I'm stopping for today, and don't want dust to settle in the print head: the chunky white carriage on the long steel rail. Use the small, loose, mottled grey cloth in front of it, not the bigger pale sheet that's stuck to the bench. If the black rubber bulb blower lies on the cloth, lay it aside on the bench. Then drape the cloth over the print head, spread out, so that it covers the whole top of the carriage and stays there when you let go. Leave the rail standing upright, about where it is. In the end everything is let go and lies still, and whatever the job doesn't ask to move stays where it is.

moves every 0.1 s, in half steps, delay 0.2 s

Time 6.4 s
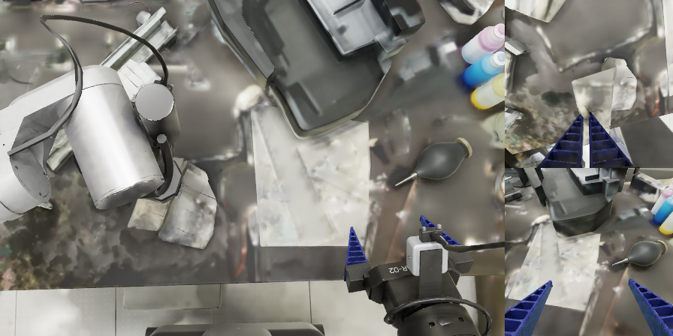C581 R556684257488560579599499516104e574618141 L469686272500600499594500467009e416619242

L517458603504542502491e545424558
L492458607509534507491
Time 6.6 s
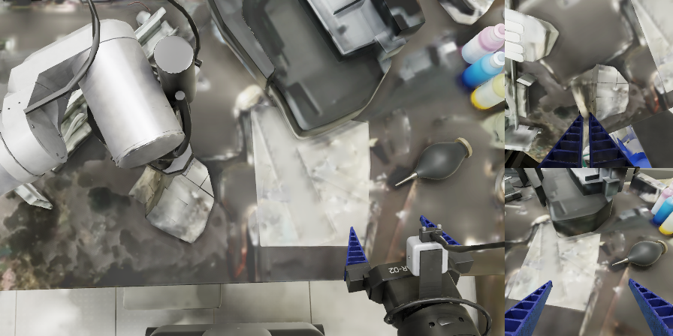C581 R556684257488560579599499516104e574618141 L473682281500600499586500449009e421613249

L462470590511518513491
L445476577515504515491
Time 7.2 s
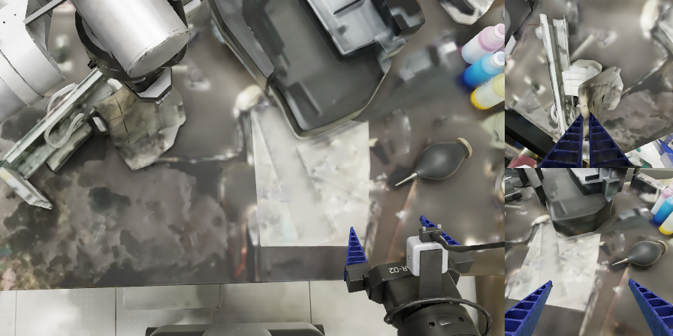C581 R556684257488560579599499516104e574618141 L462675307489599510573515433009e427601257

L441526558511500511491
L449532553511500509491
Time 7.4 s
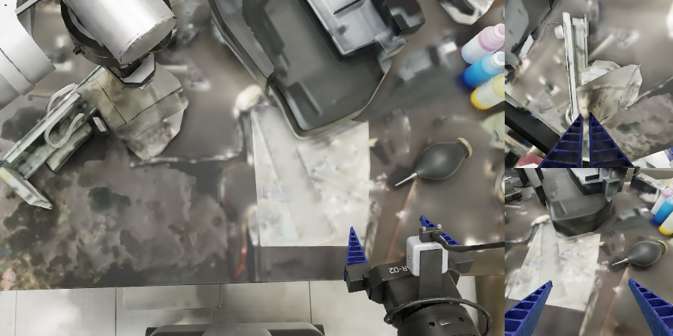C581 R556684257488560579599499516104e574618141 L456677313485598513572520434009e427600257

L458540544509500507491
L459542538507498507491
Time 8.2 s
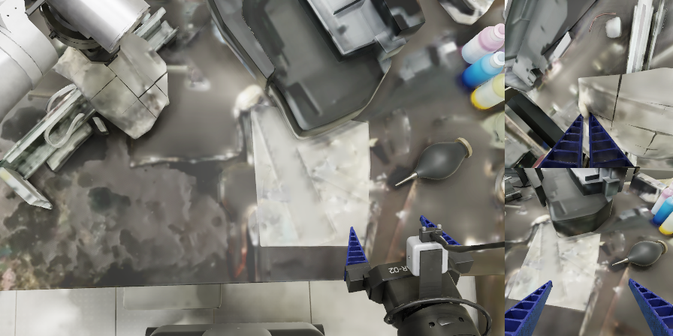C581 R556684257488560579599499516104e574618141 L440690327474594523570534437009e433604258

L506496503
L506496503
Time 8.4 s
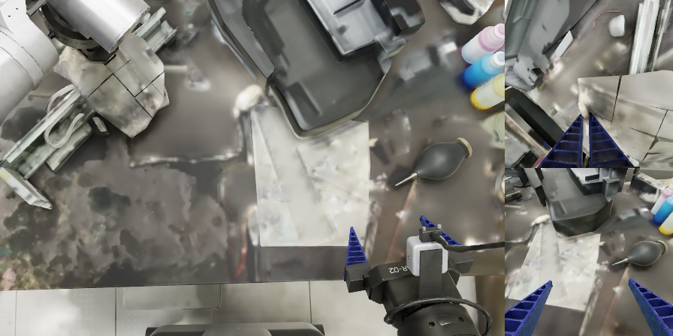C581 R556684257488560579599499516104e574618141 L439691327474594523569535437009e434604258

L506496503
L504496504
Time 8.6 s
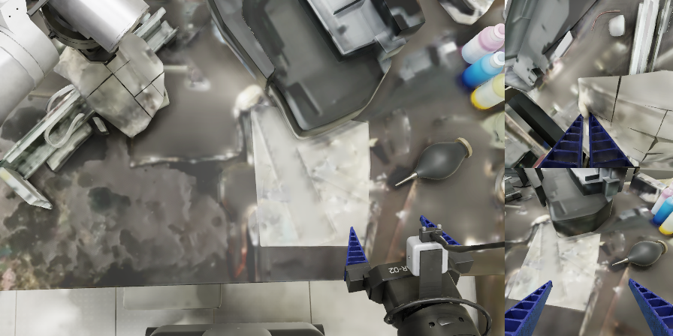C581 R556684257488560579599499516104e574618141 L439691327474594523569535437009e434604258

L504496504
L502498504
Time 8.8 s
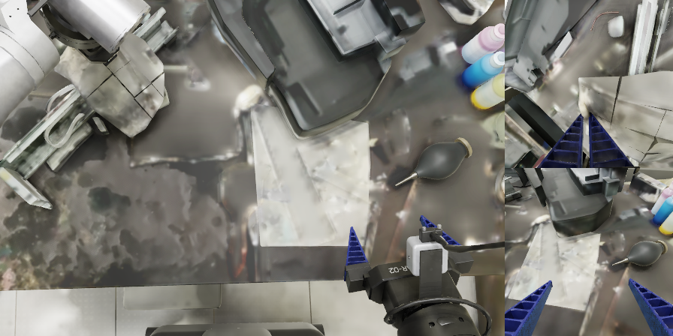C581 R556684257488560579599499516104e574618141 L439691327474594523569535437009e434604258

hold
hold
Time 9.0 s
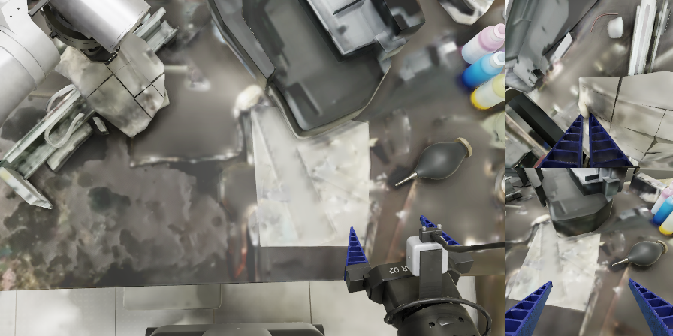C581 R556684257488560579599499516104e574618141 L440690327474594523569535437009e434604258

hold
hold
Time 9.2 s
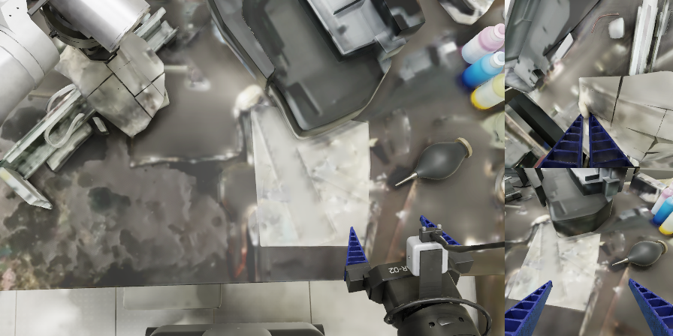C581 R556684257488560579599499516104e574618141 L440690328474594523569535437009e434604258

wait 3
L506500497500496500491
L512500497500492500491
L518500496500488500491
L520498494500486500491
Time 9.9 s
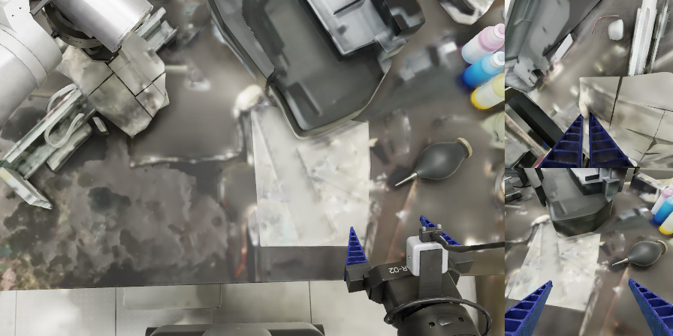C581 R556684257488560579599499516104e574618141 L441690328474594523570535438009e435604258

L516498495500490500491
L508500497500494500491
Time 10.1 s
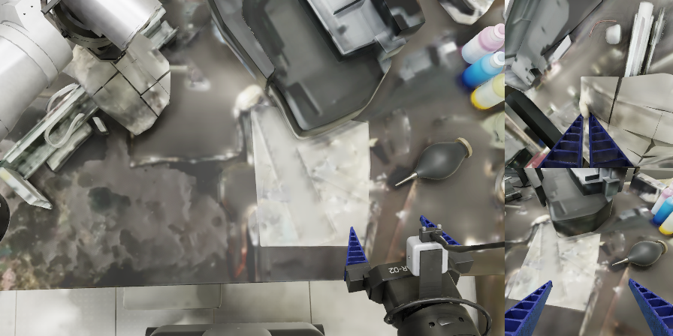C581 R556684257488560579599499516104e574618141 L443690327473594522573535441009e438604258

hold
hold
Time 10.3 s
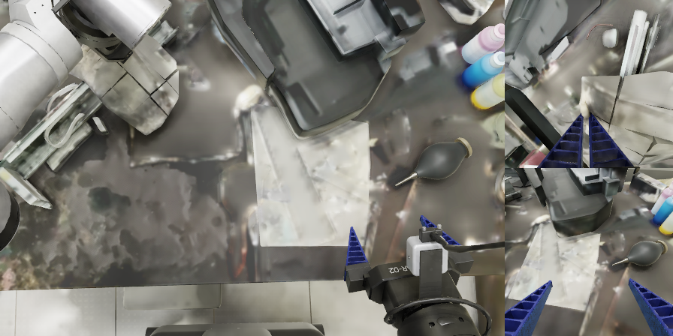C581 R556684257488560579599499516104e574618141 L444690327473594521575535443009e440604258

hold
hold
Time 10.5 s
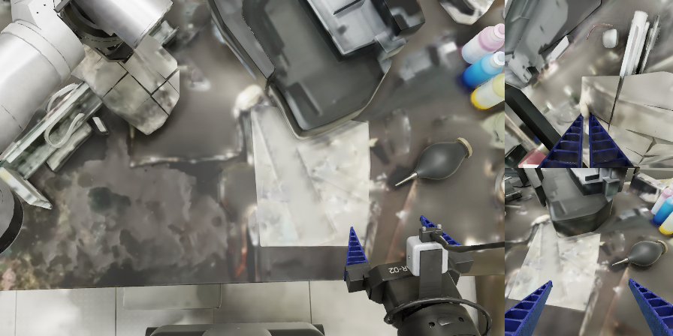C581 R556684257488560579599499516104e574618141 L444690327472594521575535444009e440604258

hold
L500500500500498500531
L500500500500498500531
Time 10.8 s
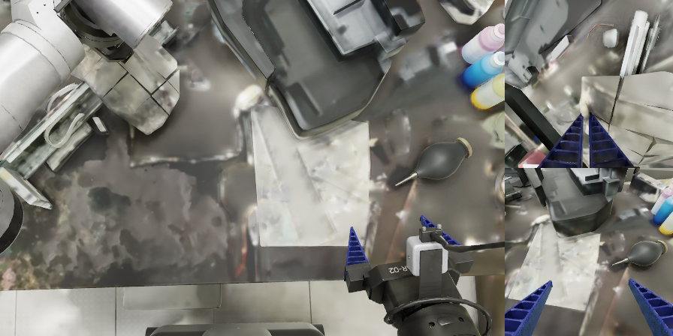C581 R556684257488560579599499516104e574618141 L444690327472594521575535444009e440604258

L500500500500500500524
L500500500500500500505
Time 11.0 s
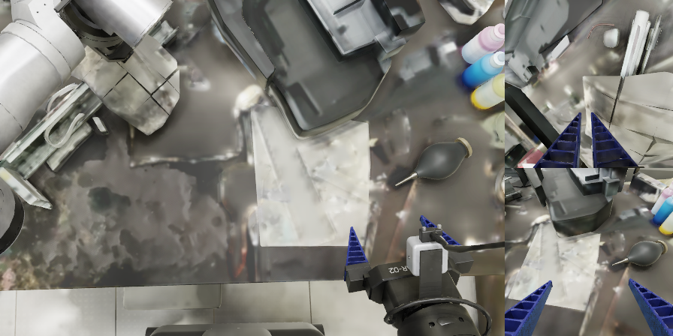C581 R556684257488560579599499516104e574618141 L444690327472594521576535445024e440604258

hold
hold
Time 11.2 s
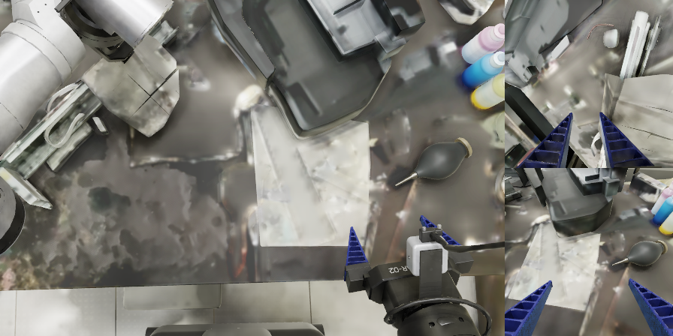C581 R556684257488560579599499516104e574618141 L444690327472594521576535445038e440604258

hold
L500476500
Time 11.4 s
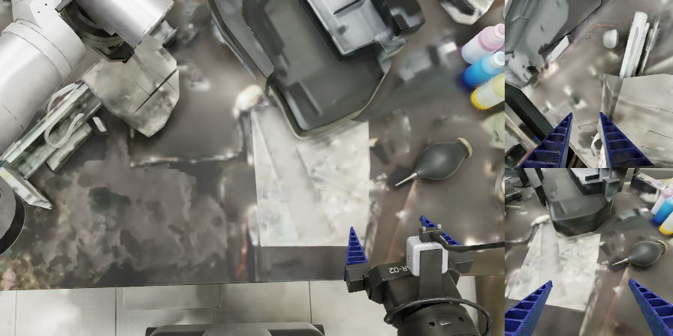C581 R556684257488560579599499516104e574618141 L445690327472594521576535444039e440604258

L500450502
L482418500
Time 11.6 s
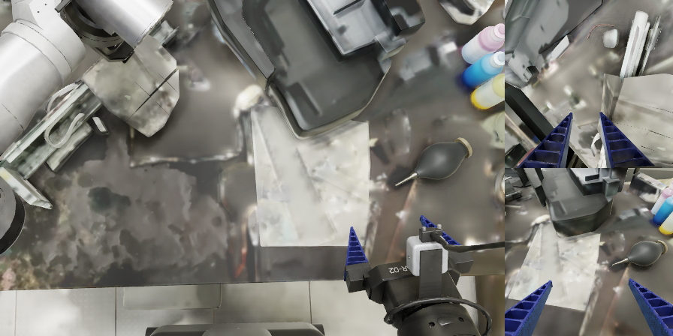C581 R556684257488560579599499516104e574618141 L444690326472594520576535445039e440604259

L463400491
L447408487
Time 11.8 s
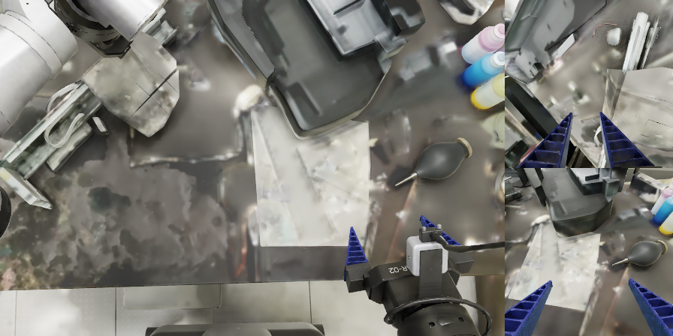C581 R556684257488560579599499516104e574618141 L443684326472594520576535445039e436601259

L448424485
L461450485
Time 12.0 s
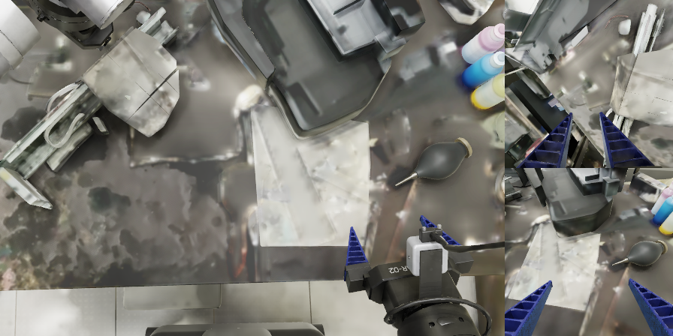C581 R556684257488560579599499516104e574618141 L438674325472594520576535445039e428597259

L475470490
L493490495
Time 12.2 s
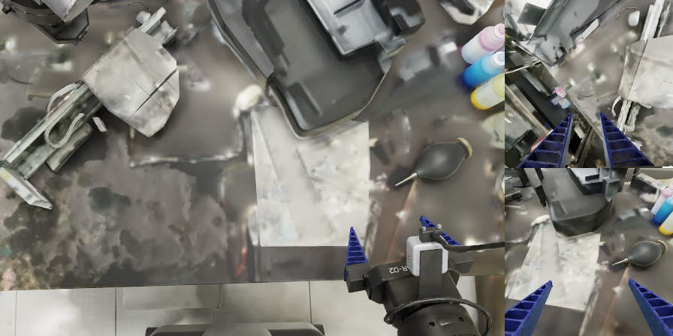C581 R556684257488560579599499516104e574618141 L433667324472594521576535445039e421594257

L496496498
hold
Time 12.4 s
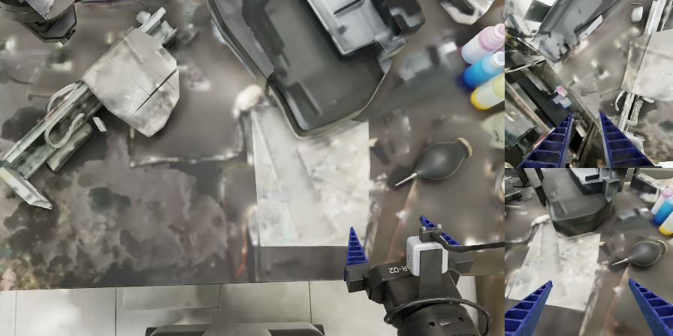C581 R556684257488560579599499516104e574618141 L431664323472594521576535445039e418592257

hold
hold
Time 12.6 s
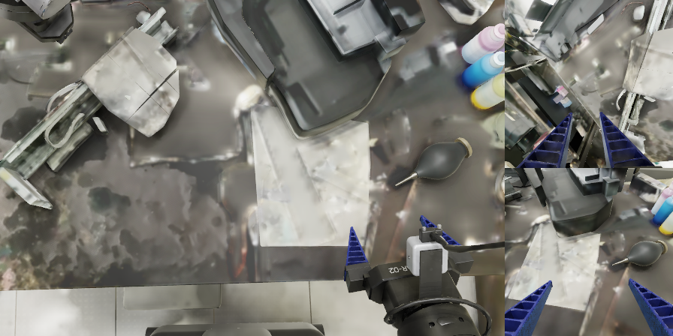C581 R556684257488560579599499516104e574618141 L431664323472594521576535445039e418592256

hold
hold
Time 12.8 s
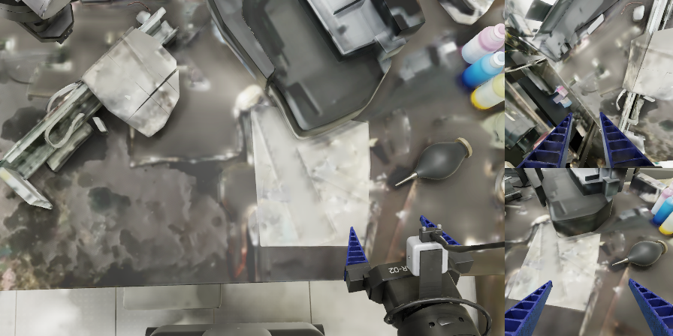C581 R556684257488560579599499516104e574618141 L431664323472594521576535445039e418592256

hold
hold
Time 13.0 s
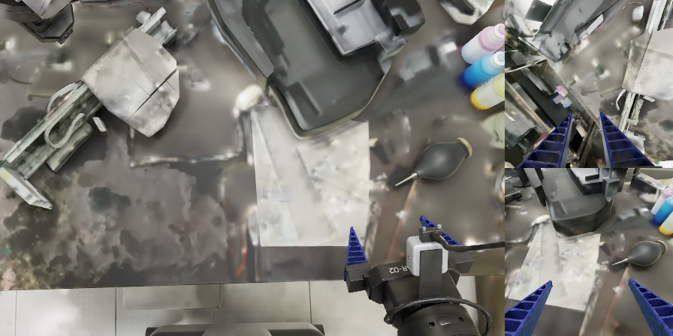C581 R556684257488560579599499516104e574618141 L431664323472594521576535445039e418592256

hold
hold
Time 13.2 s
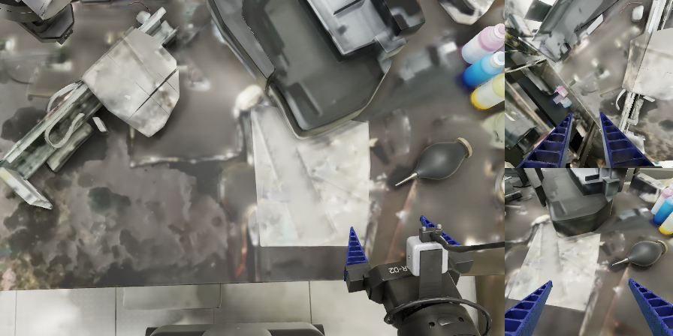C581 R556684257488560579599499516104e574618141 L431664323472594521576535445039e418592256

hold
hold
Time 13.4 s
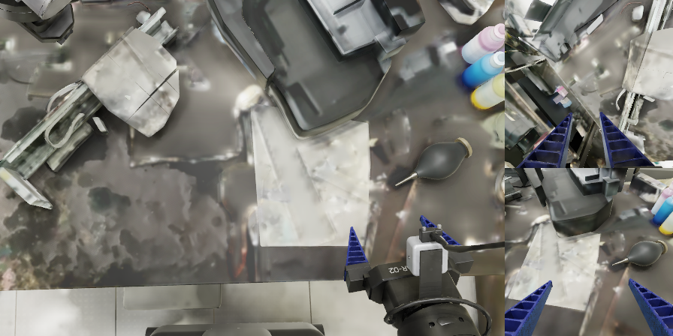C581 R556684257488560579599499516104e574618141 L431664323472594521576535445039e418592256

hold
hold
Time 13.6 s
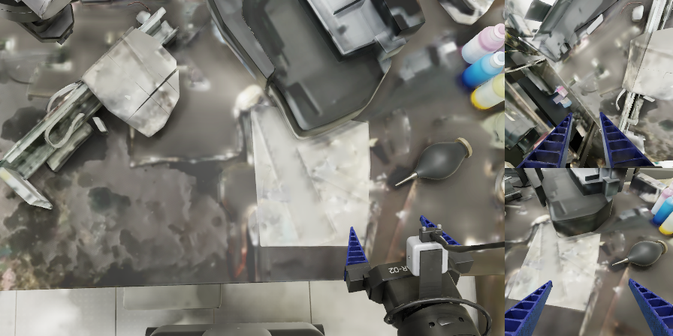C581 R556684257488560579599499516104e574618141 L431664323472594521576535445039e418592256

done
